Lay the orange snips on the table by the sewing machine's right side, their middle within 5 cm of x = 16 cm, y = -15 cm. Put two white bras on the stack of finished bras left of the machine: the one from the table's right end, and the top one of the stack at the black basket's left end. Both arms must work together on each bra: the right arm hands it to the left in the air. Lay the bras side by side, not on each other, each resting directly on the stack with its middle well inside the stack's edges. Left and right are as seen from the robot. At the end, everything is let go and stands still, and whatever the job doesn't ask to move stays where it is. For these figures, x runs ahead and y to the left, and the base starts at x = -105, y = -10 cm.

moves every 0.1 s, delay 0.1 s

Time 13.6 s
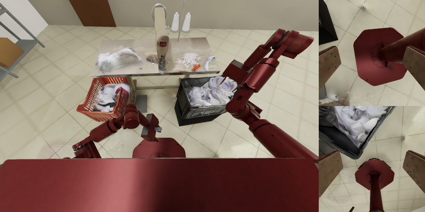C564 R607632345499600499569500428074e585603294 L501674280546586476482483403074e411631258 E500563

B518504501
B518504501
B518504501
B519504501
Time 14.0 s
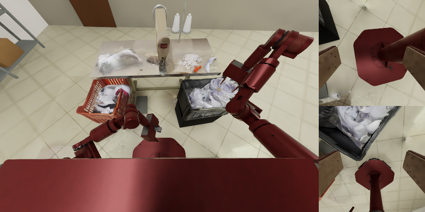C563 R607630350499600499571500429074e585601299 L502672282546586477484483403074e412629259 E500563

B519504501
B519504501
B519503501
B519503501
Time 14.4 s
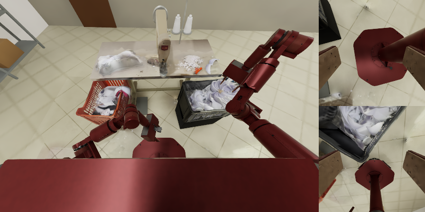C563 R605632351499600499569500428074e583603300 L499674286546586476482483403074e409631264 E500563

B519503502
B519504501
B519504501
B518504501
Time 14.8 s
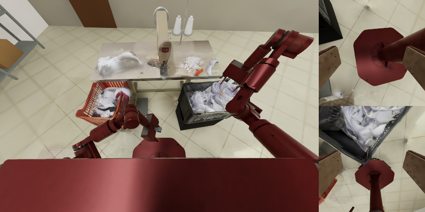C563 R607629350499600499569500428074e584600299 L501671285546586476482483403074e410628263 E500563

B518504502
B518504501
B519504501
B519504501
